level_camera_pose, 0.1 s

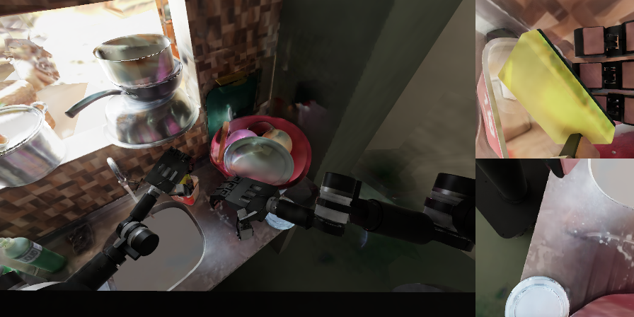R 2 670 294, -76 54 -36, 0 56 83, 112, tips -37 85 167, 54 203 221, 53 231 197, 52 250 165. L -217 717 533, 87 43 23, 24 3 -97, 20, tips -19 -100 155, -33 -122 142, -41 -138 115, -39 -154 87. Base. Camera 862, -1 75 66, 100 1 0
R500667323424554464500556583112t500500500i500500500m500500500r500500500 L446679383587543523524503403020t500500500i500500500m500500500r500500500 B500500500

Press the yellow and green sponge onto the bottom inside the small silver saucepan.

R501667323424554464500556583112m501500500r501500500 L446680383588542521522502402019
